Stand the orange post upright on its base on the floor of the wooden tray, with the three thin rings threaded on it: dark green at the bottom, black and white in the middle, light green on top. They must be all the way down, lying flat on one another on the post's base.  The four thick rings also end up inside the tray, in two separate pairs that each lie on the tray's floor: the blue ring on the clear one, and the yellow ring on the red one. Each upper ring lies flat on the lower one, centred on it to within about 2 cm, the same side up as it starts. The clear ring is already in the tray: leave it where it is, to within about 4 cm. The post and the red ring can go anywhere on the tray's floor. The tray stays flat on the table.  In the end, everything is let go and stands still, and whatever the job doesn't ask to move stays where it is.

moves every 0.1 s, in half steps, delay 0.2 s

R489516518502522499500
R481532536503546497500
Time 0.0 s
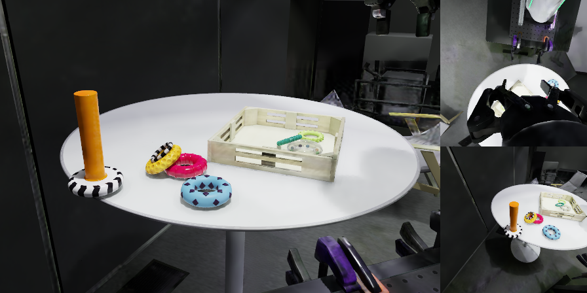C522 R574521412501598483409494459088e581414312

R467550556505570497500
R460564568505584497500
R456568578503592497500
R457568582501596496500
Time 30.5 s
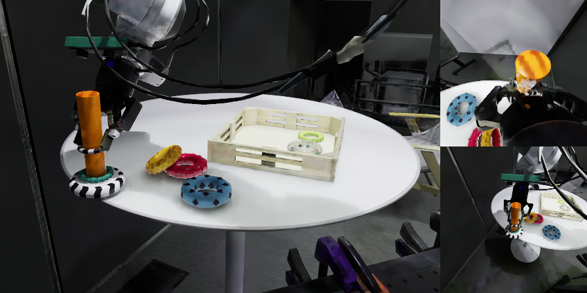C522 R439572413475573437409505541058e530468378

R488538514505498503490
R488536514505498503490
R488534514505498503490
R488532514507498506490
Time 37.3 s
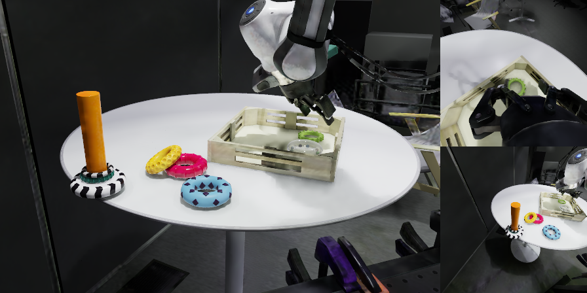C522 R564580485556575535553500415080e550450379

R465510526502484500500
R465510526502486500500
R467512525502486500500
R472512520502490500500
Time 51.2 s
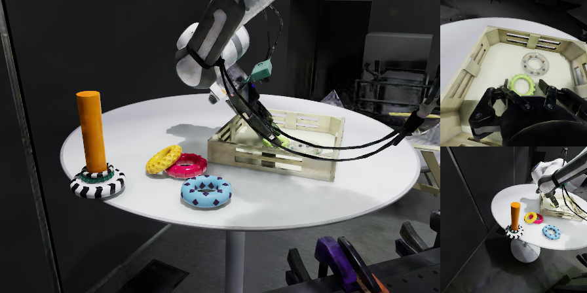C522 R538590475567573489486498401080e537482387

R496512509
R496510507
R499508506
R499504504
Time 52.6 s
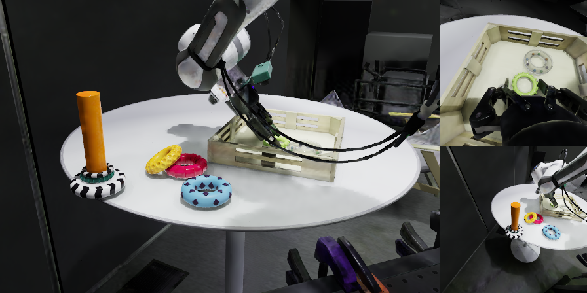C522 R538592476566574490485501401068e537483388

R501504496498500500460
R501504496498500500460
R501504496498500500460
R501504496
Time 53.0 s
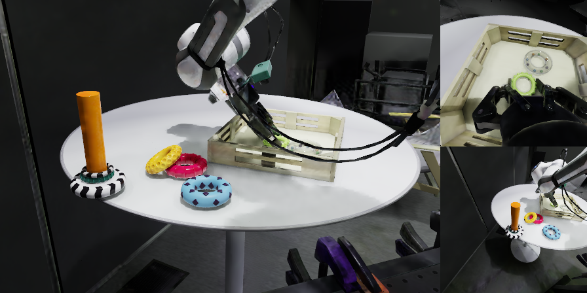C522 R538591476566574491485501401066e537483388

R501504496
R501504496
R501504496
R499490496
R500476494
R490464489501504502490
R483452485503508505490
R451432465507524512490
R423410446510540517490
R395392426513554522490
R379382414515562522490
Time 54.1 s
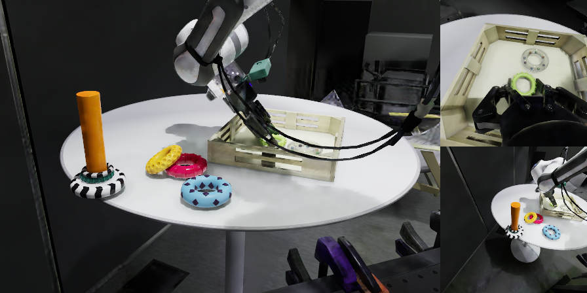C522 R533589474562577487477502403066e537480387

R373378406514566520490
R373382400510568517490
R373386398507570514490
R375392400505572512490
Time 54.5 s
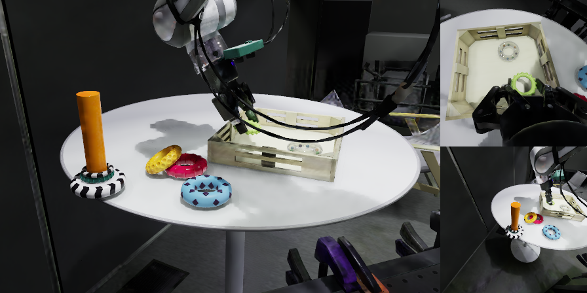C522 R510574461543586473443502418066e536471383

R376396401502572509490
R378398403499574506490
R378400403495574503490
R376400405491574502490
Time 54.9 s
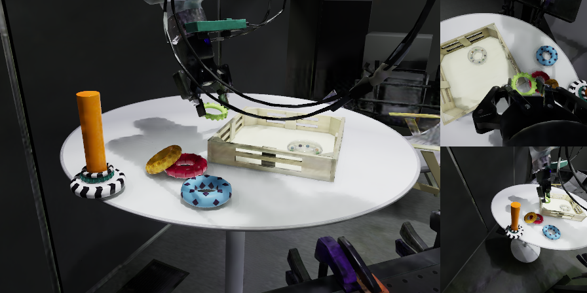C522 R492563449527588462420498440066e535465380

R373402406488572499490
R373404406486572497490
R371410408483570494490
R369414405480570491490
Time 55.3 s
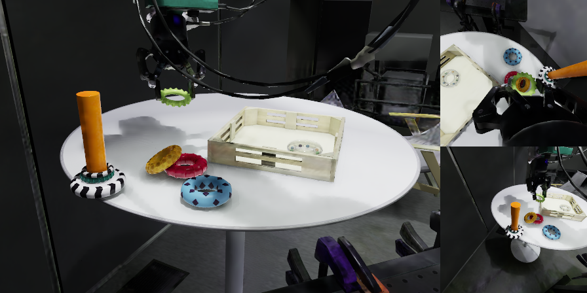C522 R469550434505585448403492478066e534461377

R373422406477566486490
R377428407475562485490
R396448422477552484490
R411466434481544485490
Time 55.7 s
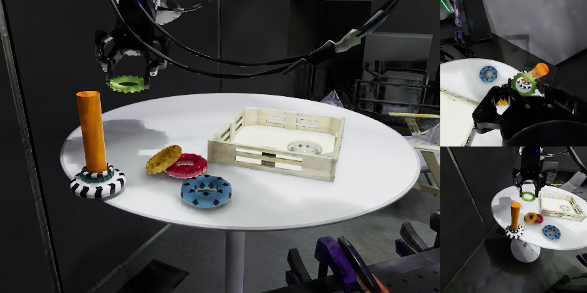C522 R449542420489578438401495511066e532459375

R442494459488530489490
R464516479494520492490
R484520492497512495490
R492512498499510496490
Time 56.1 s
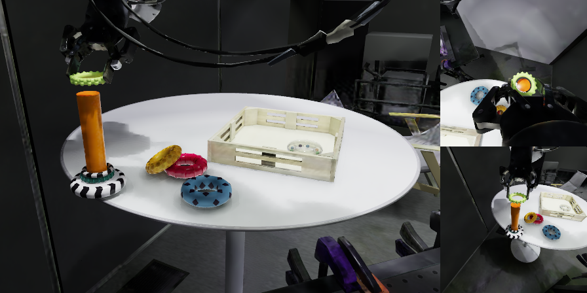C522 R440540413485574435403501524066e530460374

R494502499500508498490
R494492500502506499490
R496488501502504499490
R498488500502504499490
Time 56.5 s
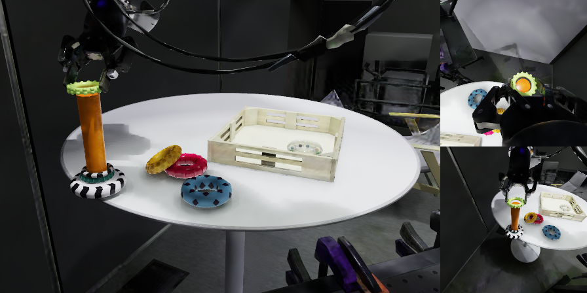C522 R440543413484573434403502526066e529461374

R498488500
R500490500
R502492499
R503496497
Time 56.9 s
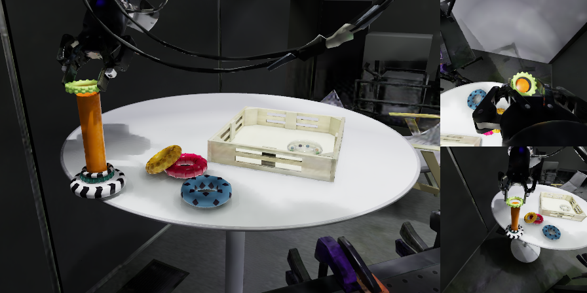C522 R439542414482574434404502528066e529461374

R503500495
R505504497
R502504499
hold
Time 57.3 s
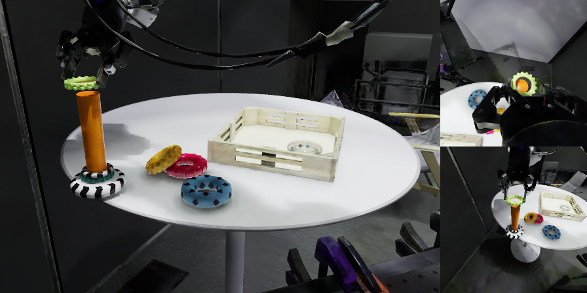C522 R439541413483574435404502528066e529460374

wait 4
R502506500
R504510501
R503518503
R503526503
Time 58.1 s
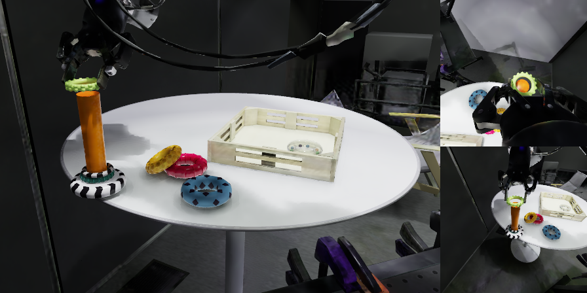C522 R439542413483574435404503528066e529460373

R501530502
R499534504
R495552505
R492572506
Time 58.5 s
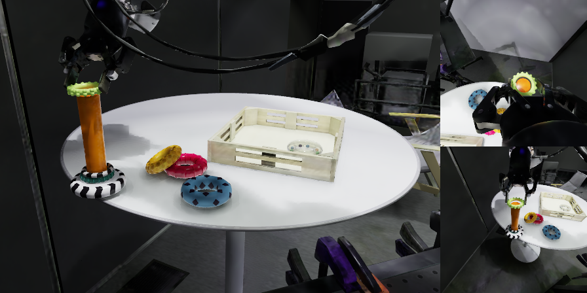C522 R440545413483574435404503529066e529460374

R490590508
R490600508
R492604508
R494602509
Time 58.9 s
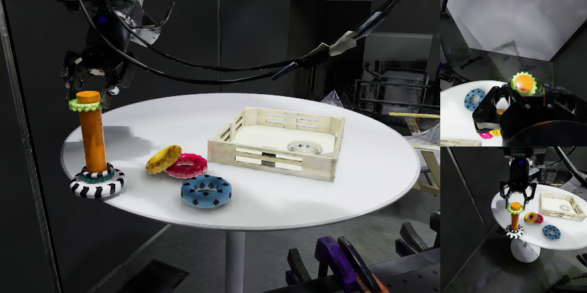C522 R439554413483574435404503529066e528464375

R493594511
R491582510
R491568512
R489546512
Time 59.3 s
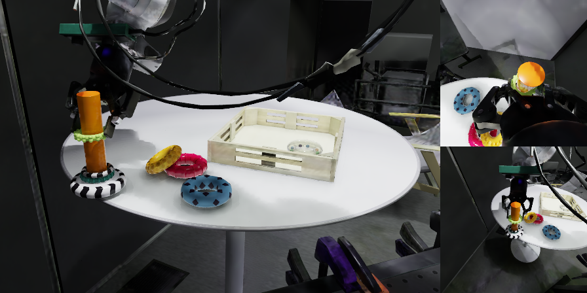C522 R440567413483574435404504529066e527470376

R489540512
R489536512
R491536512
R491536510
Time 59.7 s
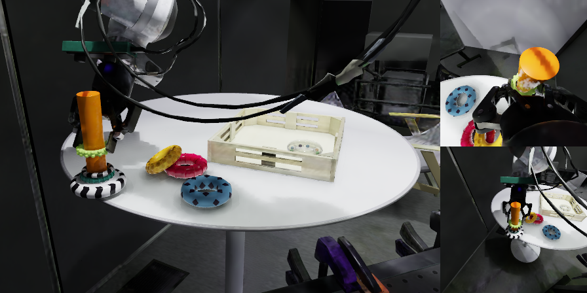C522 R440573413483574435404504529066e526473377

R493534511
R494534509
R494532509
R494532507
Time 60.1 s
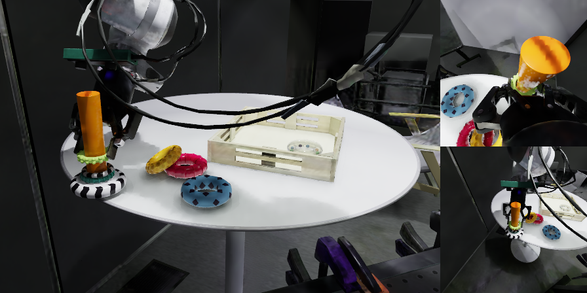C522 R440576413483574435404504529066e525475377

R494526507
R494520509
R494516509500496502514
R494512509500496502514
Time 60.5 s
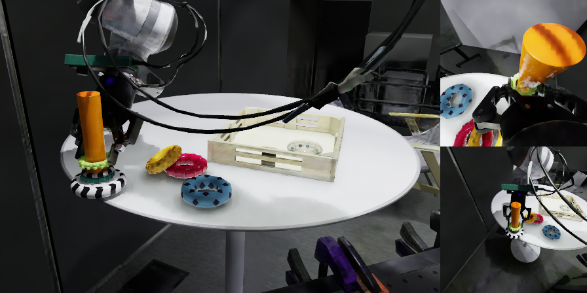C522 R440578413483574435404503529066e525476378

R494512509500496502514
R494512507500496502509
R494510507
R497504505
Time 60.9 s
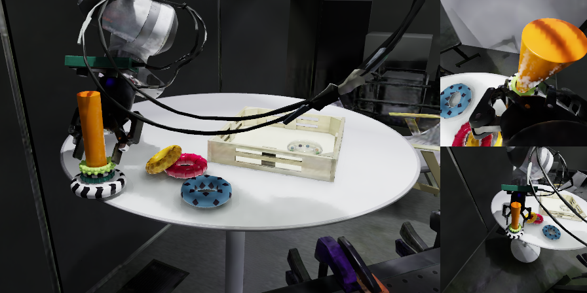C522 R440580413483574435404503529080e525478378

R497498505
R499494506
R499492504
R501494502
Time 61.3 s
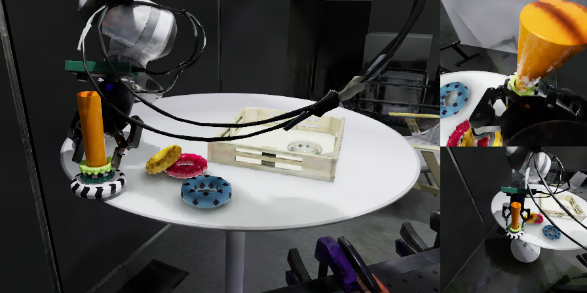C522 R439581414483573434404502528080e525480378

hold
R502500499
R503502497
R503500497
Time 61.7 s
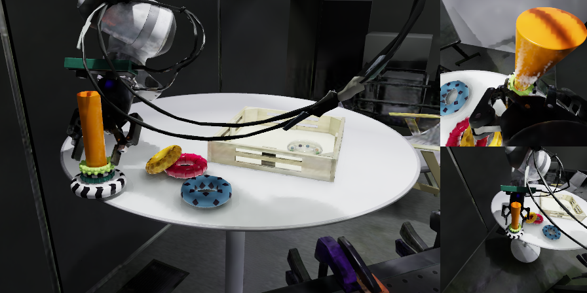C522 R439580414483574435404502527080e525481378

R501500496
hold
hold
hold
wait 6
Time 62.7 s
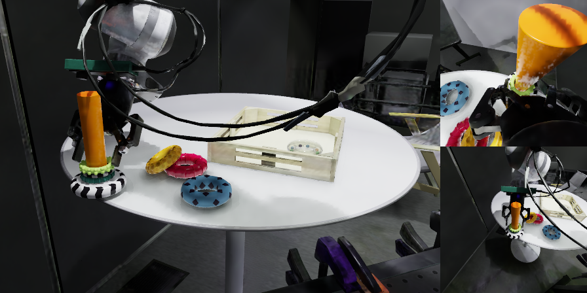C522 R439580414483574434404503527080e525480379

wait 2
R505476520
R509456537
R515434553506502500500
R521418563508502500500
R528392571521504497500
R533370574531506493500
R532350560544506490486
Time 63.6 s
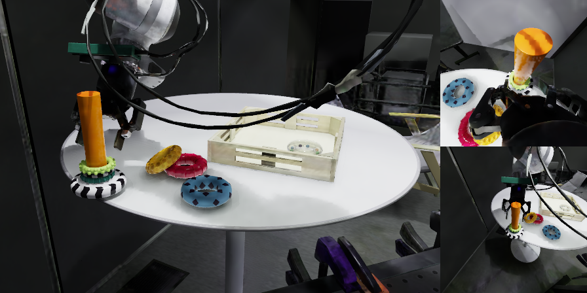C522 R441571422482577438404501529080e527475378

R530338543554506489486
R518344501568504482488
R510352461576502476500
R500398418573496473500
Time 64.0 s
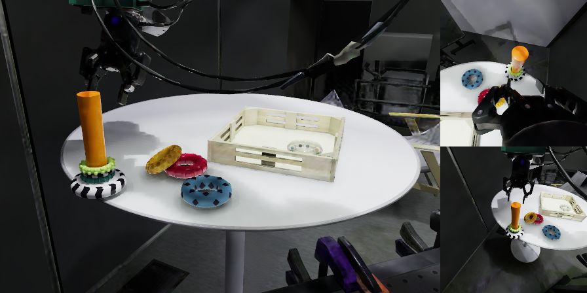C522 R442548433483590460405497532066e529457370

R495438387565494473500
R502488403545494478500
R511522433531496485500
R520528476517498492500
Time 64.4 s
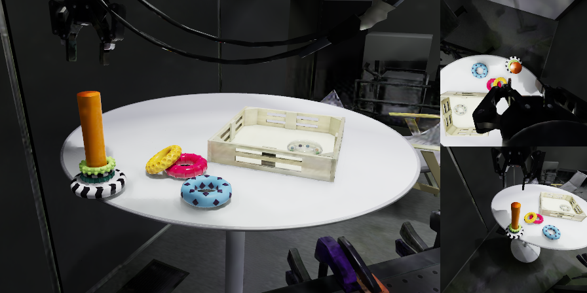C522 R438533419497600492404499529066e530439353

R523522506509500496500
R518508517
R510498517
R503494511
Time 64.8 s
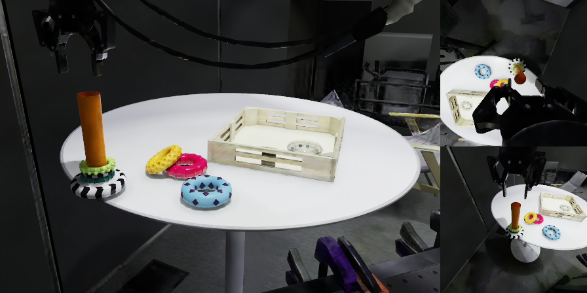C522 R440538415501600499404501528066e531435346

R500494506
R499496504
hold
hold
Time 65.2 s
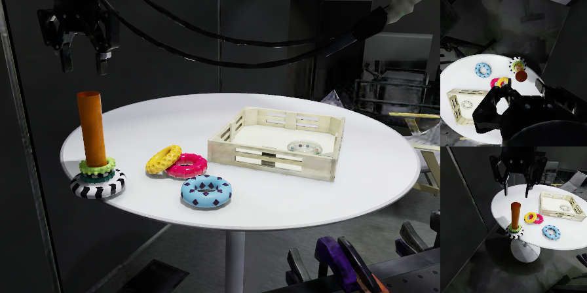C522 R440537416501600499404501529066e531434346

hold
hold
hold
R500520500
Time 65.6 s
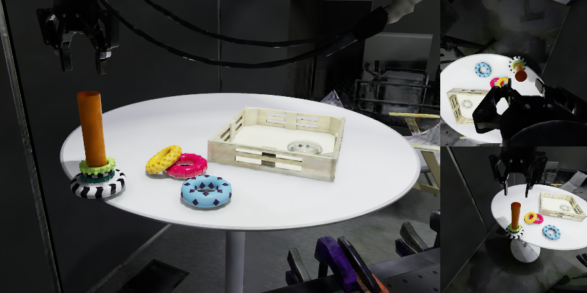C522 R440537416501600500404501529066e531434346

R500540498
R500554498
R499558498
R496554501
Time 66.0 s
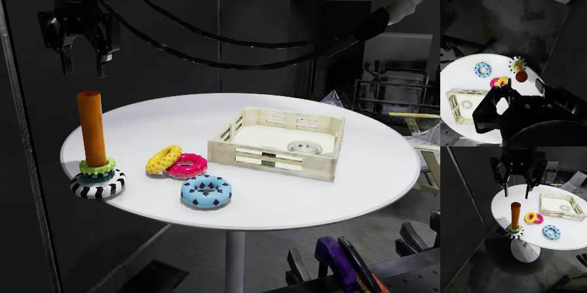C522 R441540415501600500404500528066e531434346

R493546502
R491538502
R491532502
R489528501
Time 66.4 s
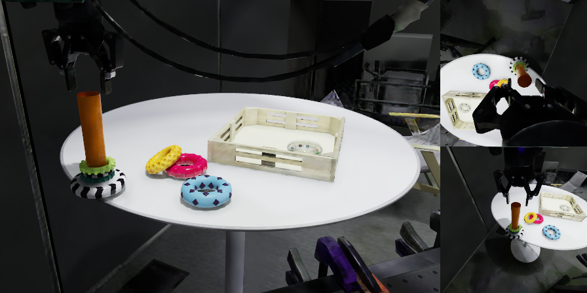C522 R442546415501600500404501528066e529436347

R489522501
R489524501
R491524502
R491524502
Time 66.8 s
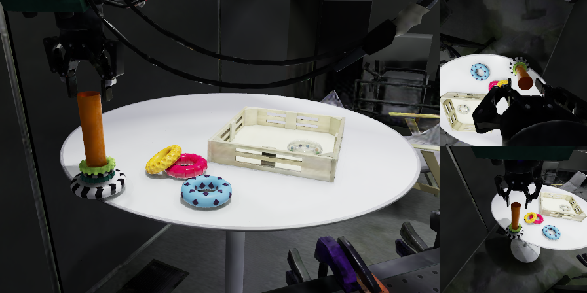C522 R442549415501600501404501528066e529436347

R491520502
R489516501
R489512501
R489510501
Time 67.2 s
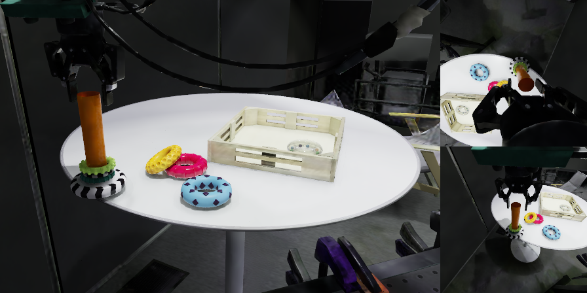C522 R442550415501600501404501528066e528437347

R489510501498500501460
R489510501498500501460
R489510501498500501460
R489506501498500501460
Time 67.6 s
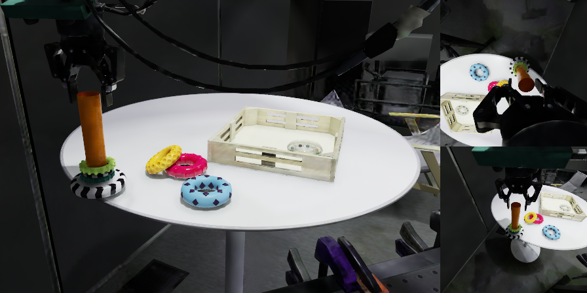C522 R442551415501600501404501528054e528437347

R489502501498500501460
R492500500498500501461
R492500500498500501461
R492500498498500501461
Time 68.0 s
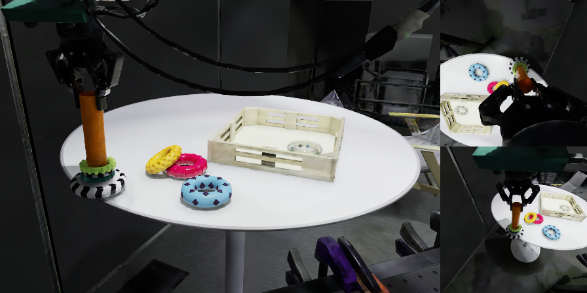C522 R441552415501600501404501528039e527438348

R494500499
hold
hold
hold
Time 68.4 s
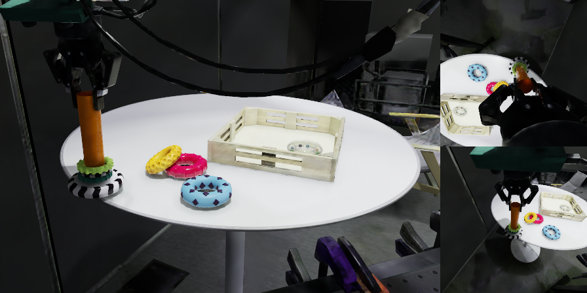C522 R440552415500600500404500528039e527438348

R504500499
R504500499
R504500499
R504500499
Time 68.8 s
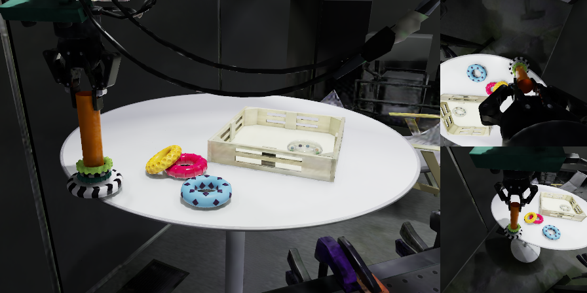C522 R440552416500600500404500528039e527438348

R504500499
R504500499
R504500499
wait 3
R504486499
R504472501
R511460507
R515448514
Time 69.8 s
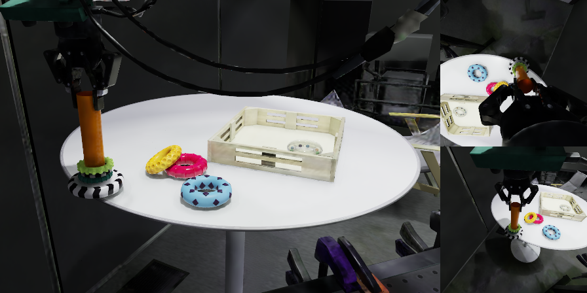C522 R441552415501600499404501528039e527438348

R540430539501500504490
R565414560
R580414568
R582418566
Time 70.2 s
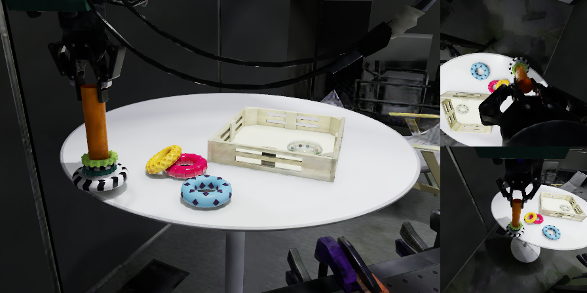C522 R444546419501600498404501528039e530437349

R577428556
R557446535
R556452531
R560454534
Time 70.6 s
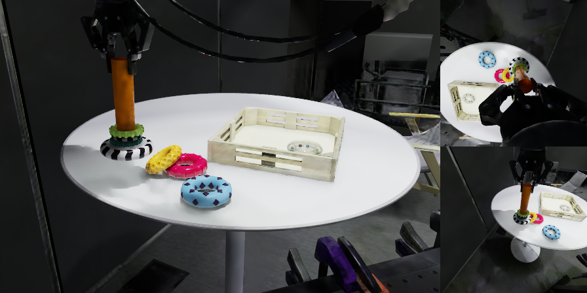C522 R456537430500600498404501528039e536433350

R568452542
R560456534
R565458537
R568462540
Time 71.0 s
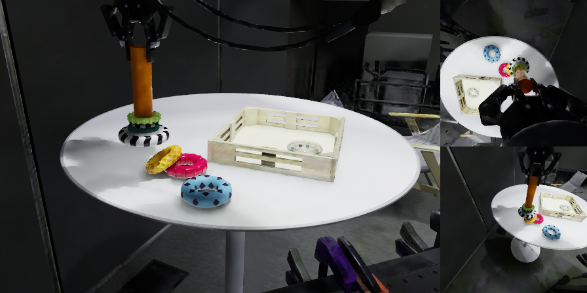C522 R464532437501600498404501528039e539432351

R575462546
R563468536
R565470537
R566472539
